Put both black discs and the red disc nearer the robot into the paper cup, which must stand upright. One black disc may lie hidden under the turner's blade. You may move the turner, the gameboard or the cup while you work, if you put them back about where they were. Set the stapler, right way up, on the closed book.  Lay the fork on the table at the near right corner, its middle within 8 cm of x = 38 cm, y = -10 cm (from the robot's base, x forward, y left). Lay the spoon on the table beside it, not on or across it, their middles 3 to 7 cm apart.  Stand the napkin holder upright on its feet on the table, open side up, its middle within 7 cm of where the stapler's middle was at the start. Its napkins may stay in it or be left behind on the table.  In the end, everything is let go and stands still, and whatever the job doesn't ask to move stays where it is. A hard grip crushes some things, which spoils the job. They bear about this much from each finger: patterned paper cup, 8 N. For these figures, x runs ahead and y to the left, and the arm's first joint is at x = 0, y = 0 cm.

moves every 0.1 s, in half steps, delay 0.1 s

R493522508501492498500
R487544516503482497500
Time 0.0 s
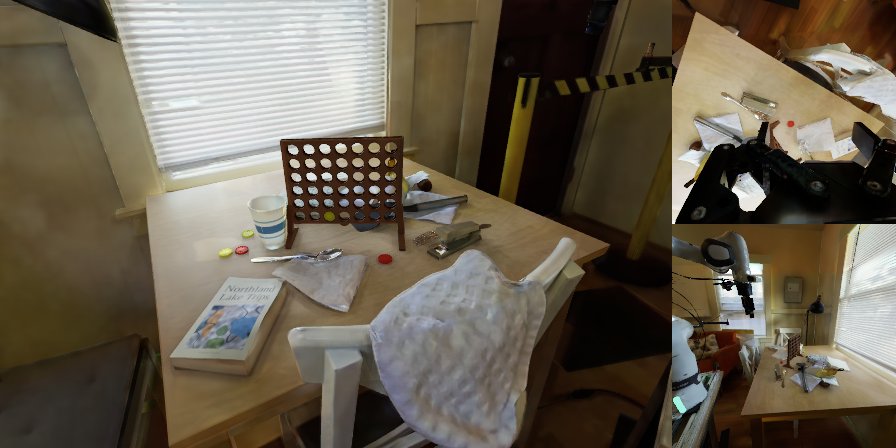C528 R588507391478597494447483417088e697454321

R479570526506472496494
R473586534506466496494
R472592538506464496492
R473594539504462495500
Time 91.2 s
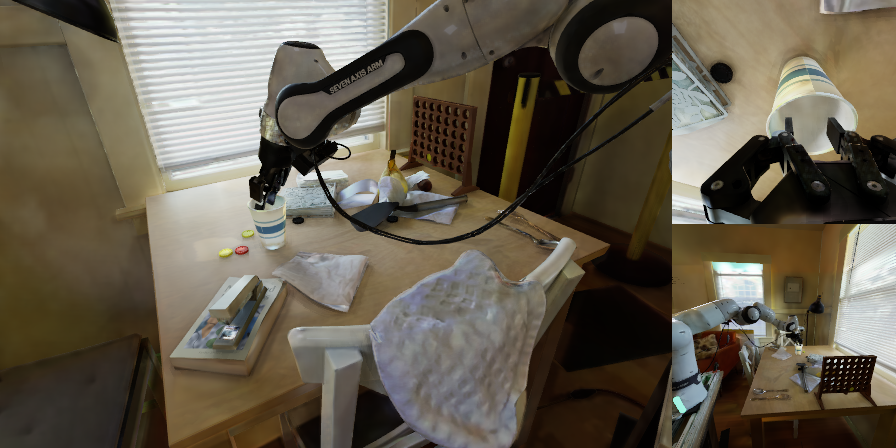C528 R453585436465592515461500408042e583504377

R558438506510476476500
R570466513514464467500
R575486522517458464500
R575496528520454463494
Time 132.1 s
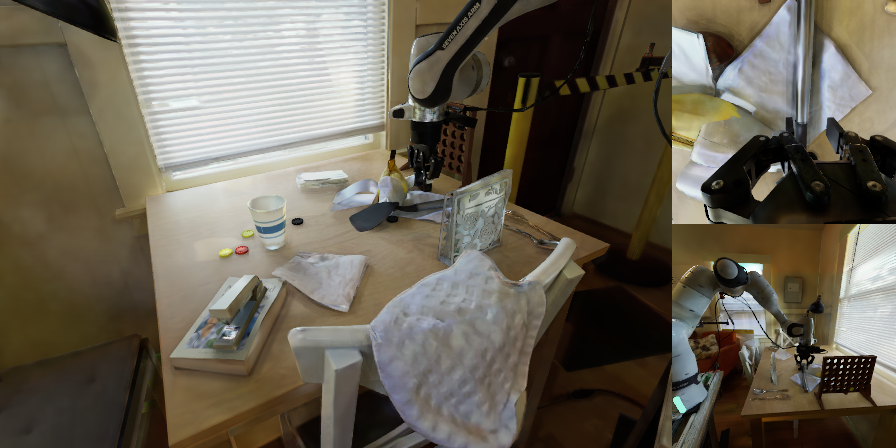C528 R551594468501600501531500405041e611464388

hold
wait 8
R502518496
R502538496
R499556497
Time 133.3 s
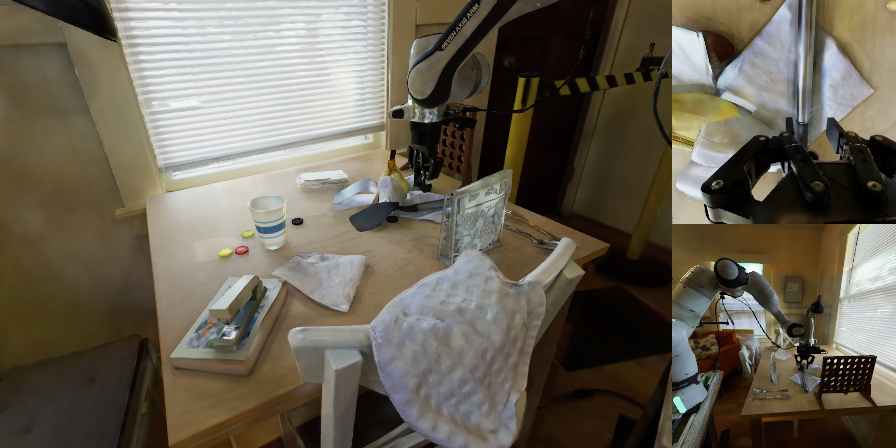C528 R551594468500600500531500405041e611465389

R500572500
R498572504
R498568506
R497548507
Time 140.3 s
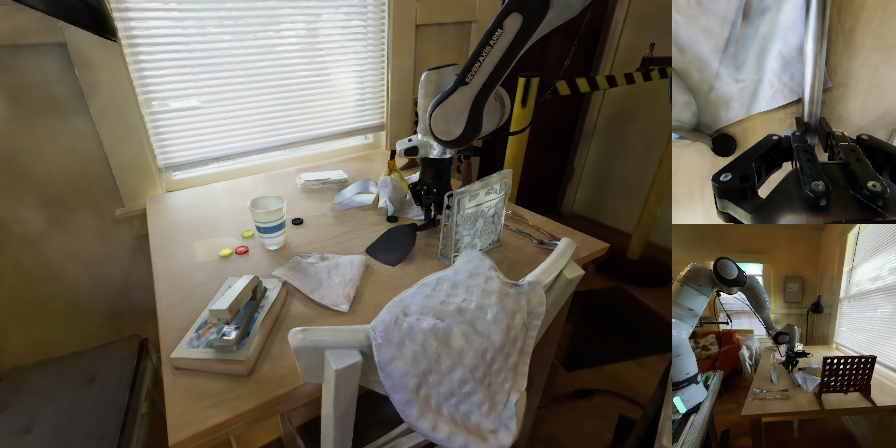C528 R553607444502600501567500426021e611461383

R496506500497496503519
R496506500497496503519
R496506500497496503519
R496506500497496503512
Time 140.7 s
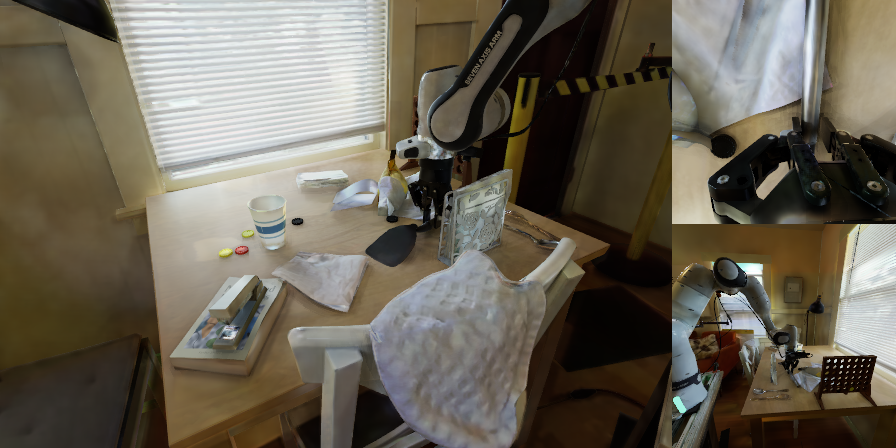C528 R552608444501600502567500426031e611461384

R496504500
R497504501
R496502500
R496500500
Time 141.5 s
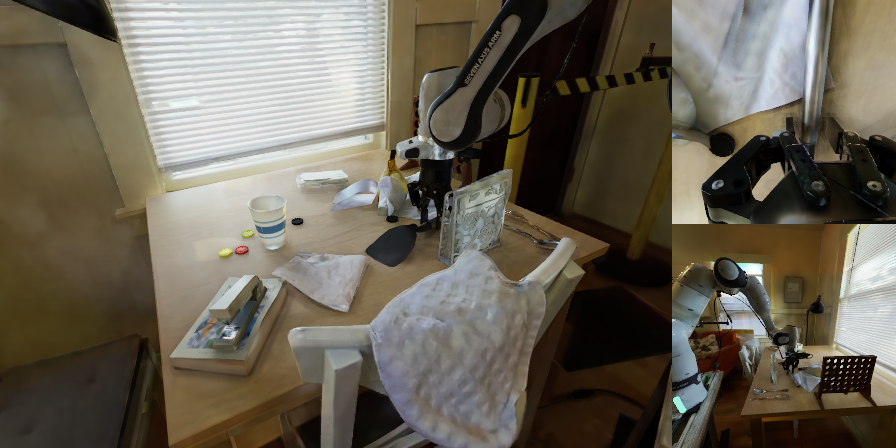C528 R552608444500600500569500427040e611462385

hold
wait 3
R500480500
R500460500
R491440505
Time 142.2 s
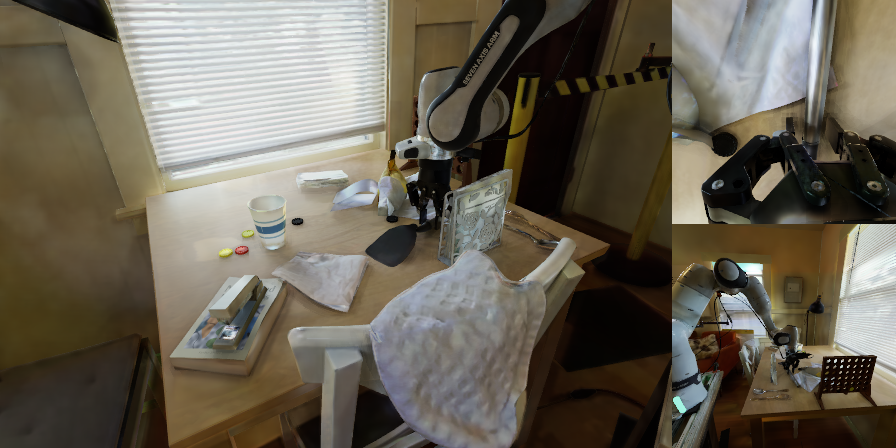C528 R551608444500600500569501427040e611462385

R486422507499502497500
R472426517499506497500
R459440527502508496500
R450464534502512496506
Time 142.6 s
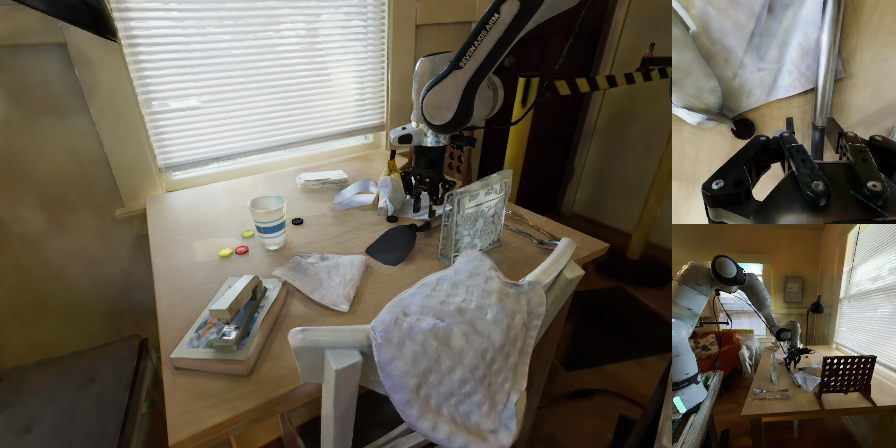C528 R547600446498600500568501427040e612460384

R447486535502512494506
R461502527500510494505
R461512527500510494500
R465514527500510494500
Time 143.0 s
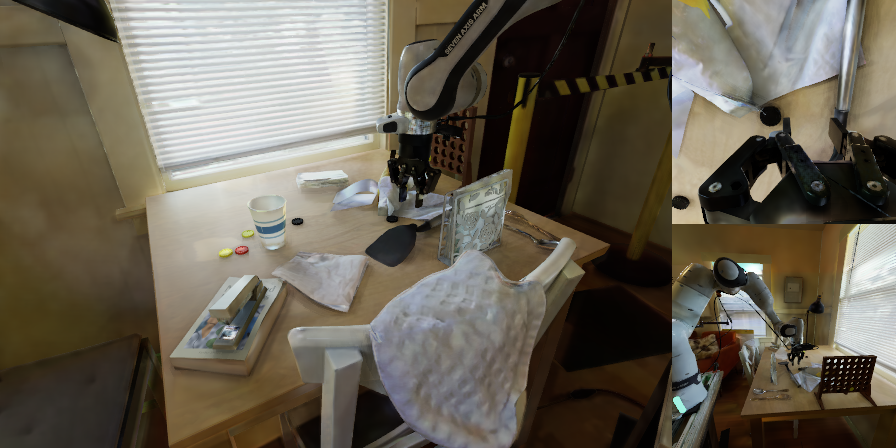C528 R540596451498600500566501425046e611462385

R466510525500510494500
R469508522500510494500
R479504515502510494500
R482504512502508494500
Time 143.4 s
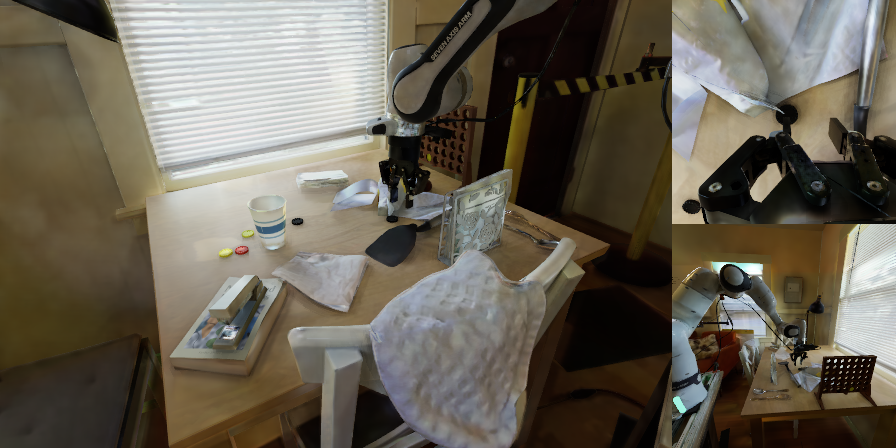C528 R535598454498600500564501423046e608466387

R485502509502508494500
R485502509500508494500
R485500509500508494500
R485502511502508496500
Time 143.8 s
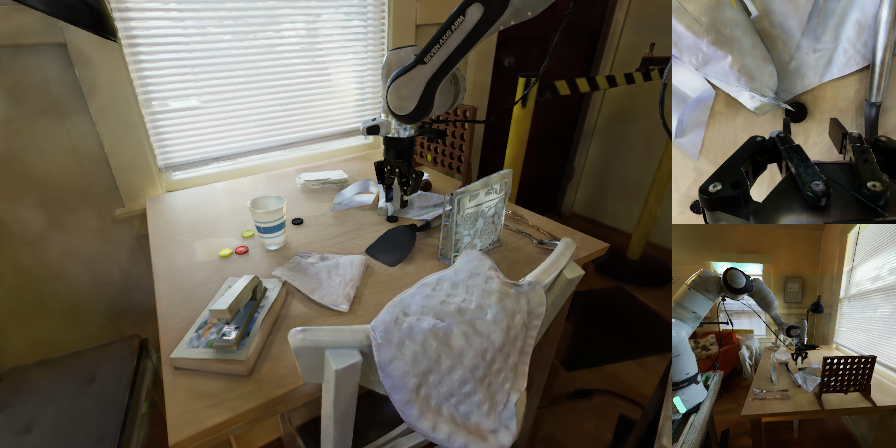C528 R532598455498600500563501423046e606469388

R487502510502508496500
R493502506502506496500
R498502504500506494500
R502500501500506494500
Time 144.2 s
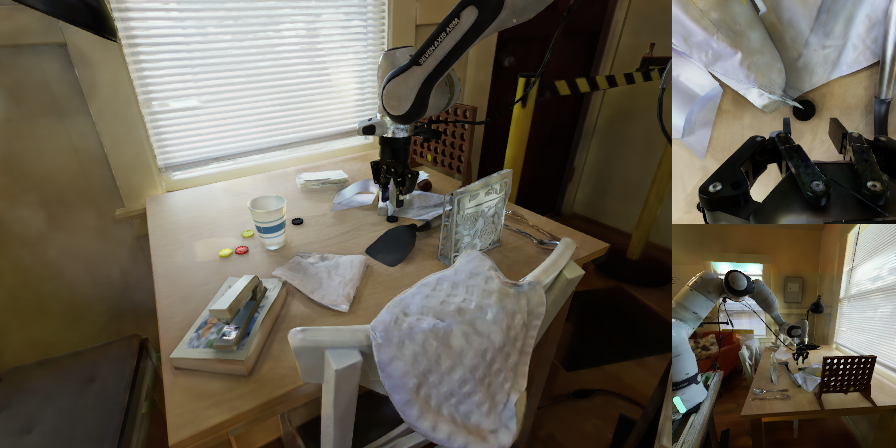C528 R530599457498600500563501422046e605470388

R504498502500506494500
R504498500502506494500
R504498500502504496500
hold
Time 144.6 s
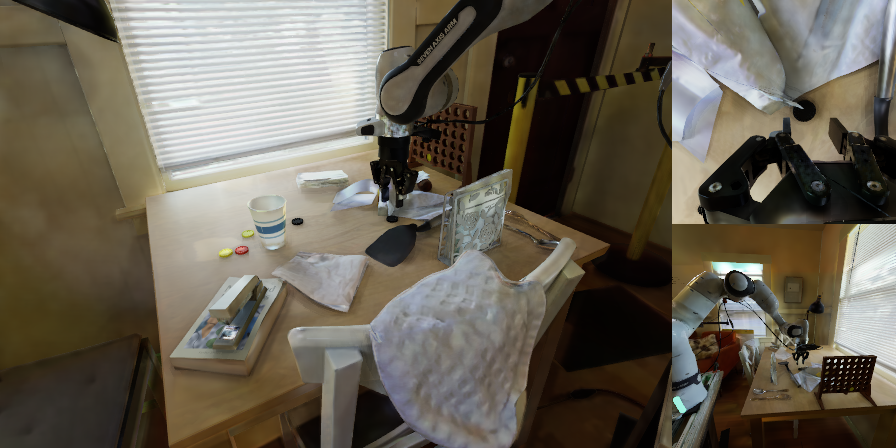C528 R530599457499600500561500421046e604471388

hold
hold
hold
hold
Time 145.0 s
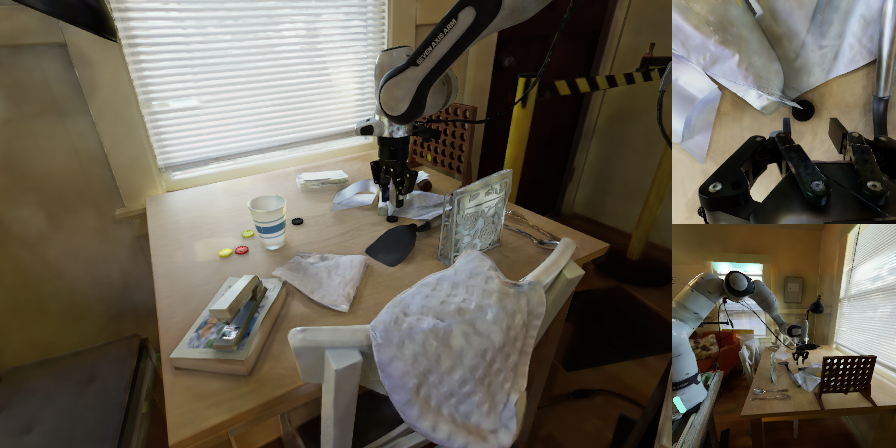C528 R530598457500600500561500420046e604471388

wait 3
R500506500500488500500
R500510500500476500500
R500514500500462500500
R498518499500454500500
R496520500499448502500
R495520502498446504500
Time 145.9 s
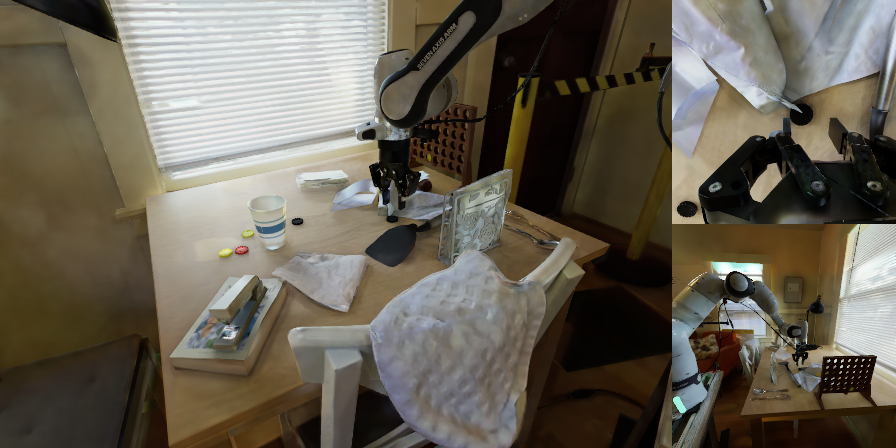C528 R531600456502600501572499431046e604471388

R492526503498450504500
R491534505500454506500
R489544506500466506500
R489550506500478506500
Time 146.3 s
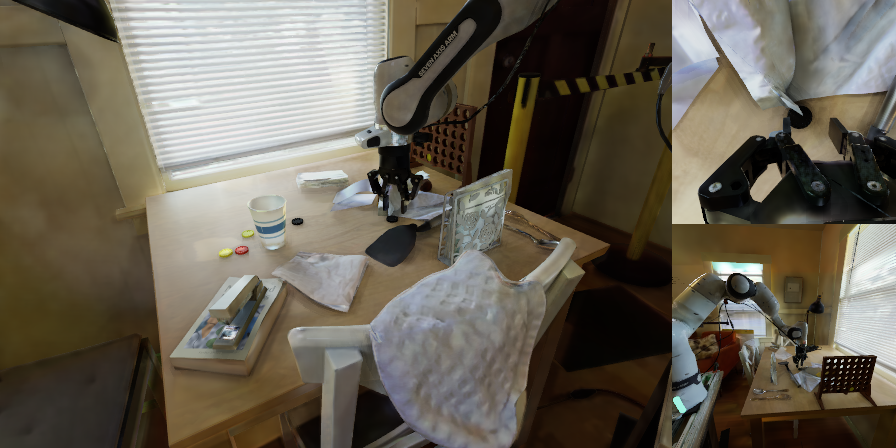C528 R532604456503600500586498448046e604473390

R489542506500486506500
R489530506500490506500
R487518505500492506500
R487510505500494506500
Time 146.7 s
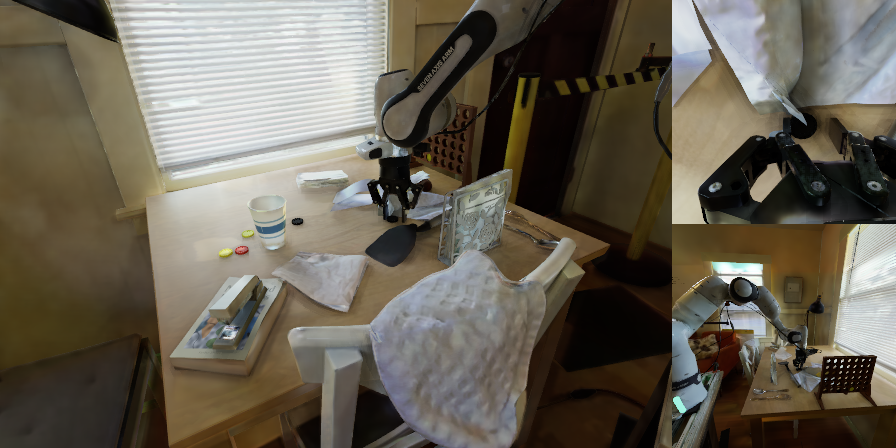C528 R532610456503600500588497453046e602476392

R488508504500494506500
R490508504500494506500
R490508503500494504460
R490508503500494504460
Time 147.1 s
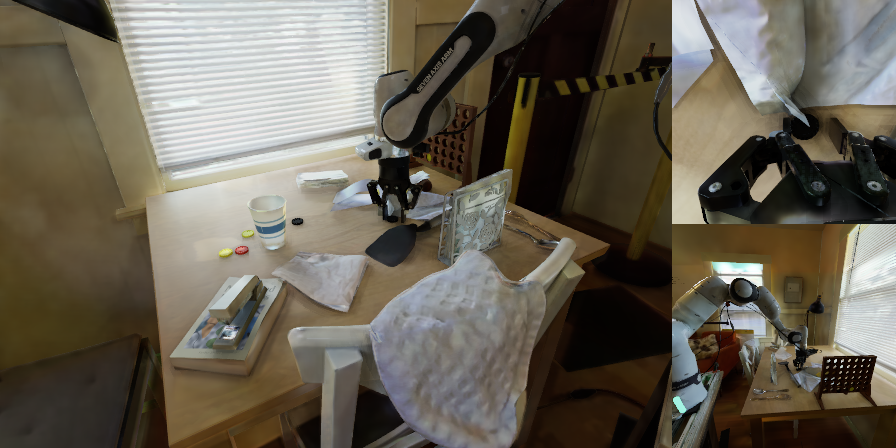C528 R531610457503600500588498453044e602477392

R490508503500494504460
R496510500500496504466
R498510499498498504471
R500510500499498502471
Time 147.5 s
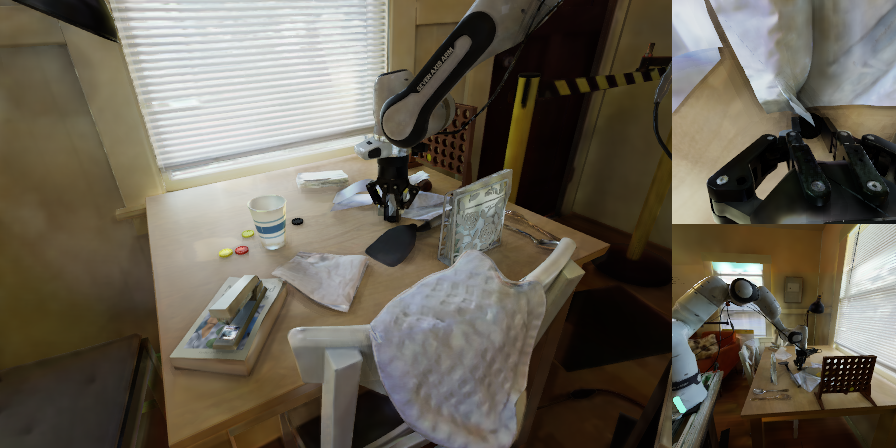C528 R530610457501600500589499455029e603477392

R501510498499498502471
R501510498
R501510498
R501510498
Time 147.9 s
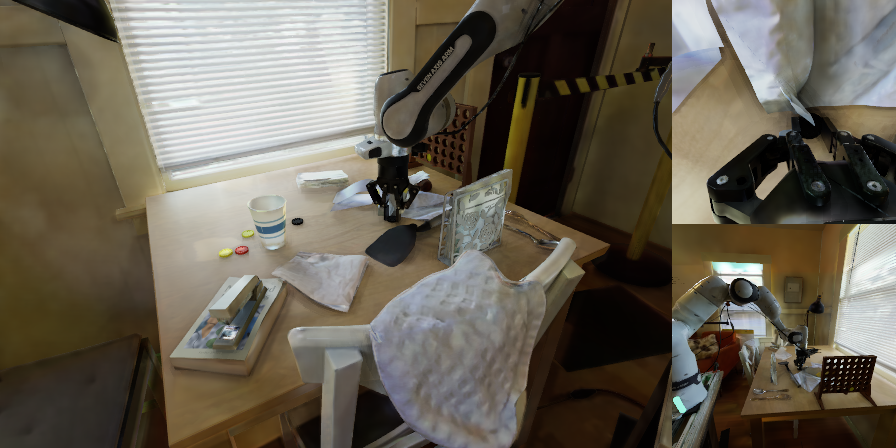C528 R530610457501600500589499455029e603477393

R501510498
R501510498
R501510498
R501510498
R501510498
R496500490
R490488481
R485468474
R478448469
R478430469
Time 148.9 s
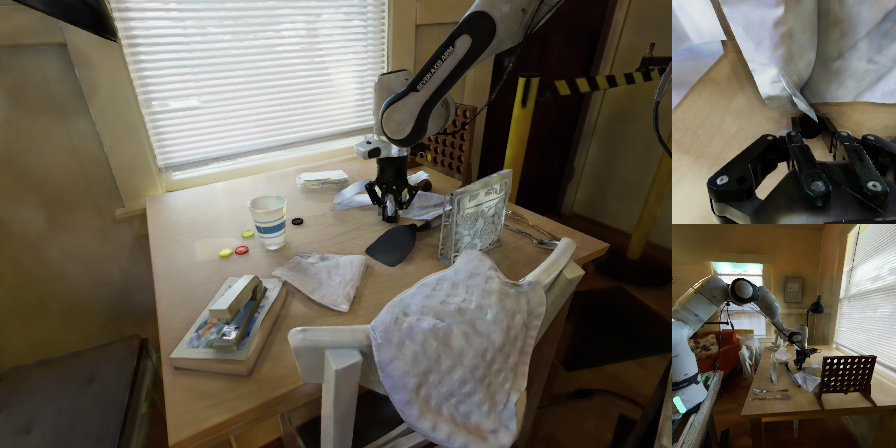C528 R529609456500600500590500456029e603476393

R478414474
R490422481
R500438485500506496490
R507456488500506496490
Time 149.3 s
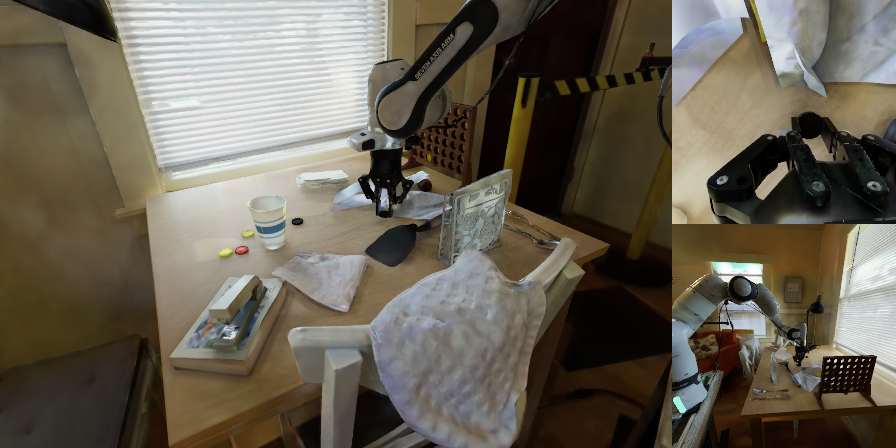C528 R524603454498600500591502458029e603474391

R511468489500506496490
R511472489500506494490
R511472489500506494490
R510472491500506496490
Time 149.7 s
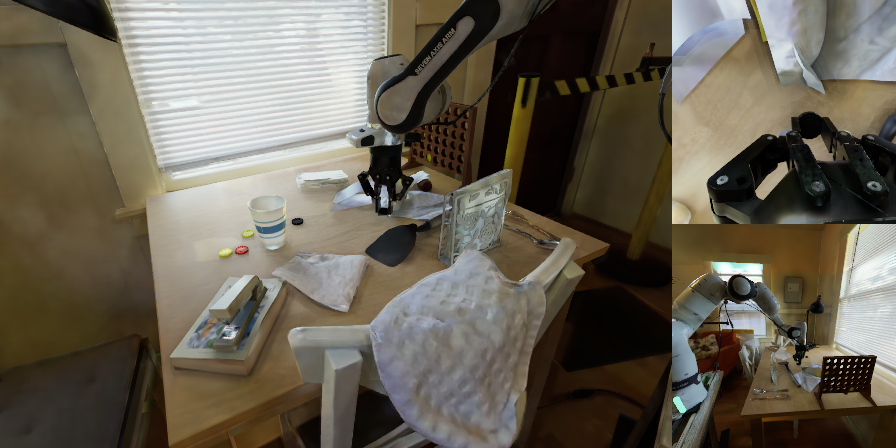C528 R525602453499600500590501457029e604473390

R507478494
R508486497
R509496499
R507504499
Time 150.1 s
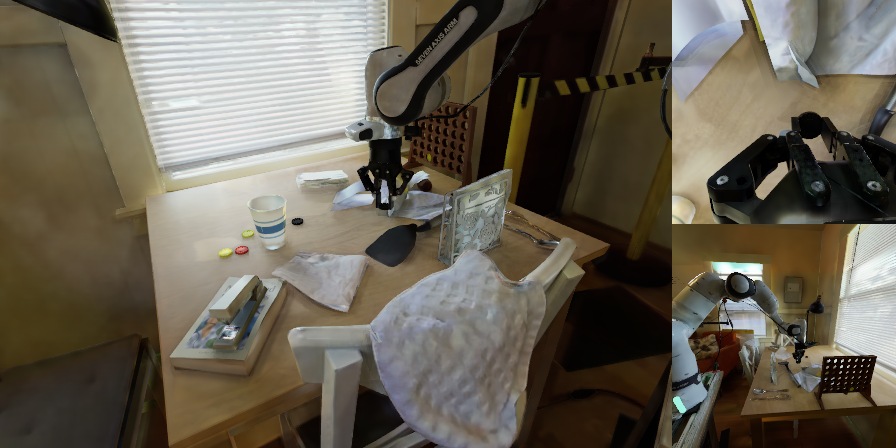C528 R525598452500600500589500455029e604471389

R505506498
R501504498
hold
R496500500
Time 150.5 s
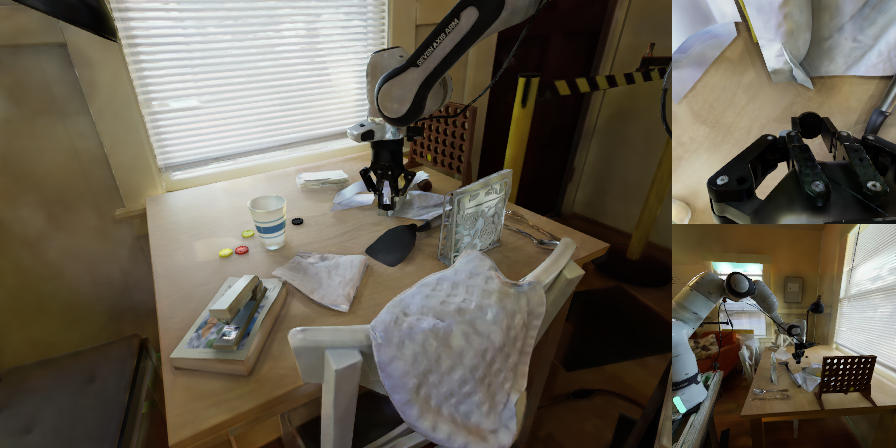C528 R526599452501600500589499455029e604471389

R496500500
R497500503
R497500503
R497500503
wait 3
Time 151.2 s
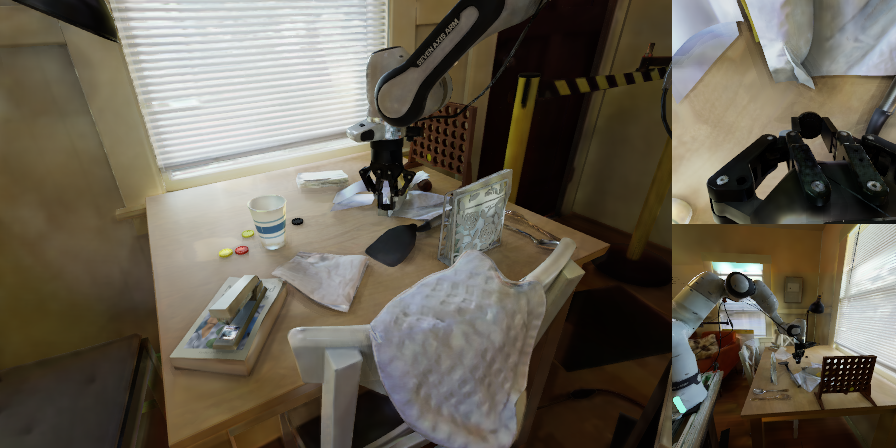C528 R526598452501600500589499455029e604471389

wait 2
R481490494498510504490
R463476489498522506490
R440462482496534509490
R424452480495542511490
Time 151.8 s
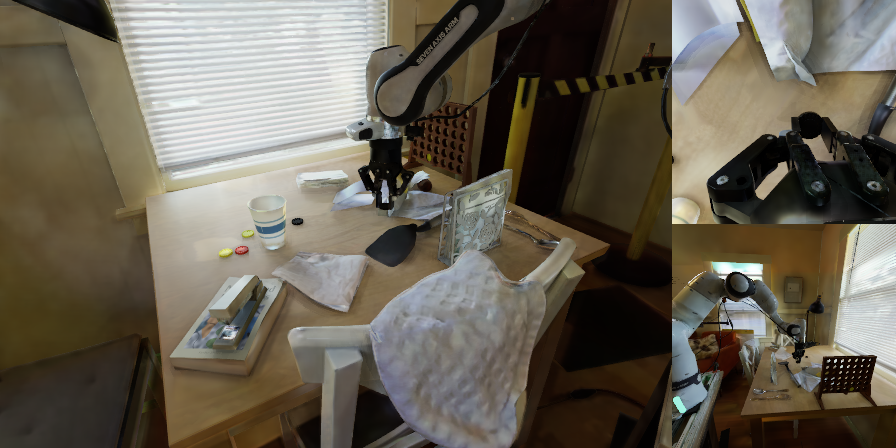C528 R524597452499600500586501450029e604471388

R416448479495546513490
R416448479494548510490
R418452479494550510490
R419456482492550510490
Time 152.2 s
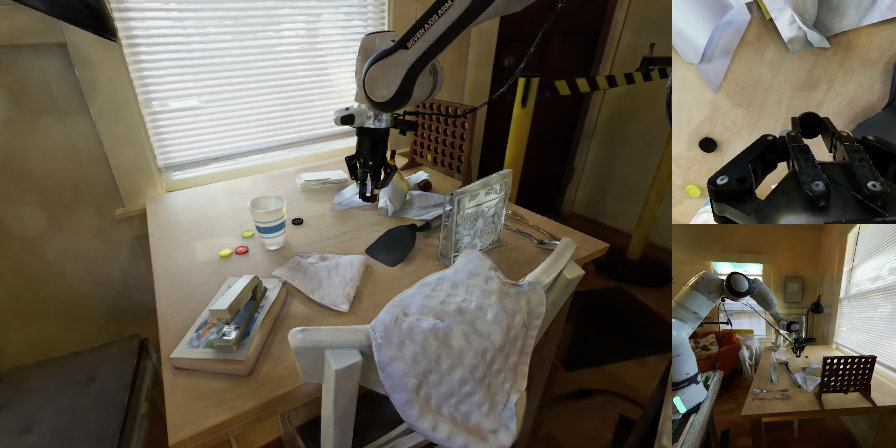C528 R512590448491600500573506432029e603470385

R417460481492550510490
R417464481492552510490
R414470482492552510490
R412476482492552510490
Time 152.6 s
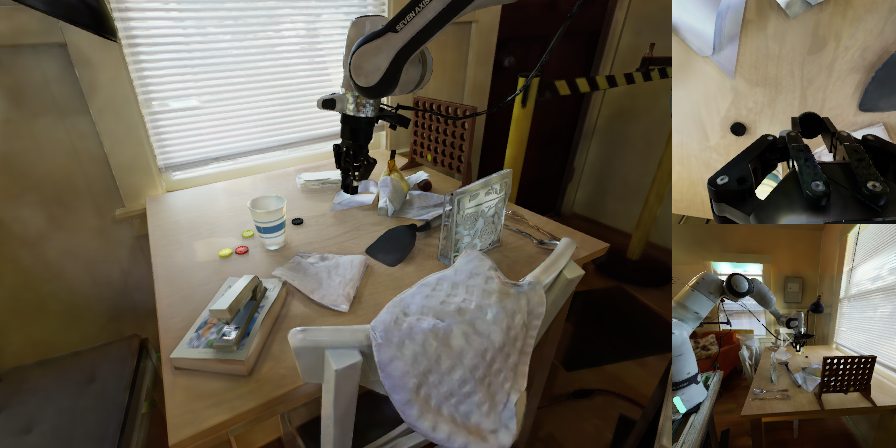C528 R501582445484599501552509415029e601470383

R409482485492550510490
R406488486492550510490
R405494489494552510490
R403498489494552510490
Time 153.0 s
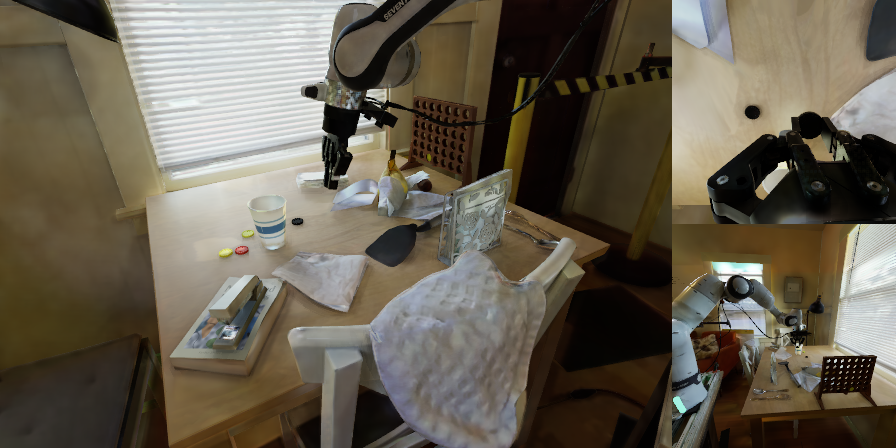C528 R490577441479598502528508404029e598472380

R401502490495552511490
R399504489495550513490
R398508491497550514490
R402510491495550513490
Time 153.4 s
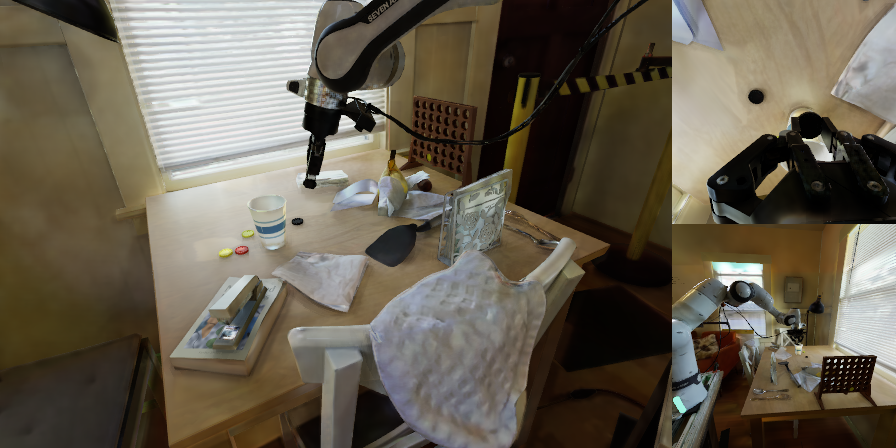C528 R479574438474596505502506400029e594476377

R424514497496536509490
R430516497497532507490
R435516500500528506490
R439516501500528506490
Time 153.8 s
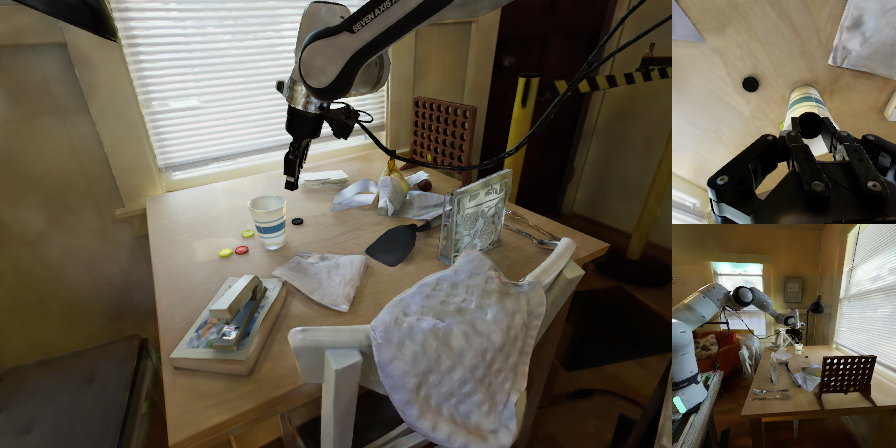C528 R470574436470595509482504402029e590481375

R442516498500524506490
R450516497498520506490
R455518499498516504490
R459518501498514504490
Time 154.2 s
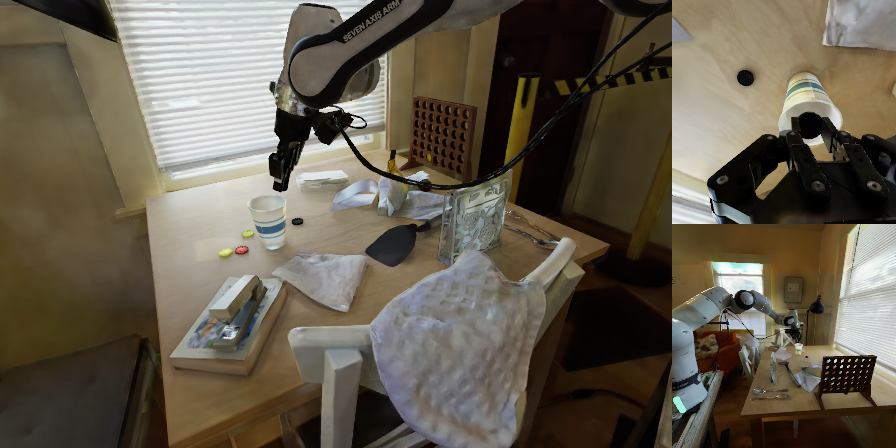C528 R464574435469594512470502405029e587486373

R463518500498514504490
R465518496499514502490
R467518495499512502490
R474518496500508500490
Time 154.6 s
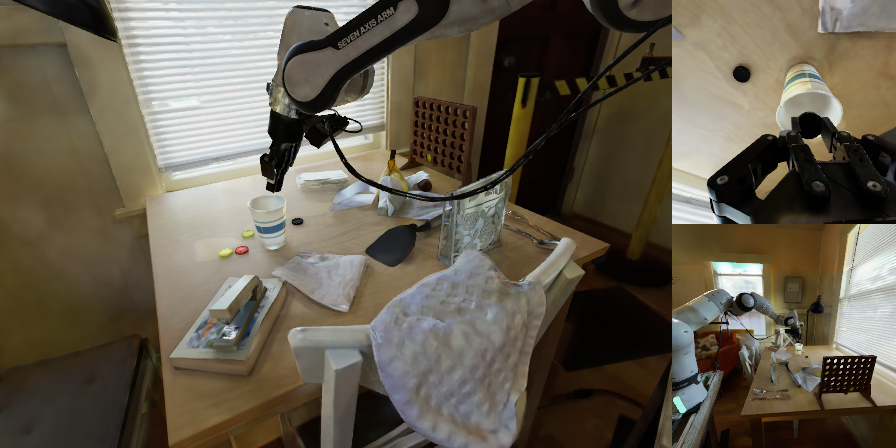C528 R460574435467593514463501407029e586489373

R479518498
R485518500
R487516501
R489516500
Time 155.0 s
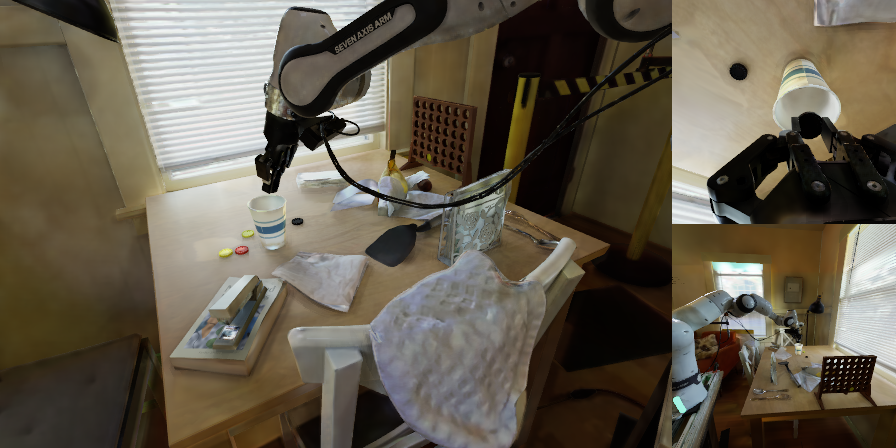C528 R459574434467593515461501408029e585491373

R490516498
R490514498
R490506498
R492498499
